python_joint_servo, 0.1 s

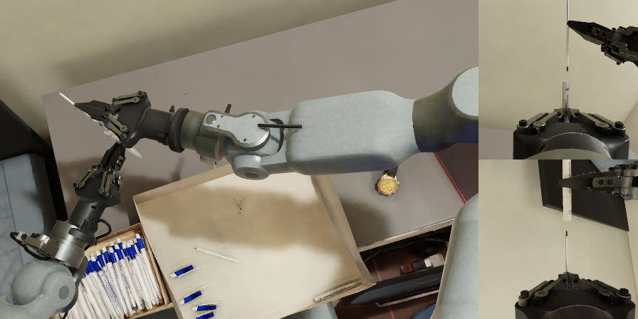R joints 21 52 -88 100 -95 -21 -12, 561 117 328, 57 80 -17, -80 59 9, 1. L joints 24 -35 54 -94 -85 -30 8, 519 79 213, 76 -65 -4, -55 -67 50, 9. Camera 152 -24 1248, 25 -8 -96, -32 -95 0
right.servo_j([0.364, 0.903, -1.532, 1.740, -1.660, -0.367, -0.205])
right.gripper.move(0.001)
left.servo_j([0.427, -0.604, 0.940, -1.633, -1.475, -0.527, 0.147])
left.gripper.move(0.009)

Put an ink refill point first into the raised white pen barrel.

right.servo_j([0.345, 0.904, -1.541, 1.735, -1.685, -0.396, -0.213])
right.gripper.move(0.000)
left.gripper.move(0.000)
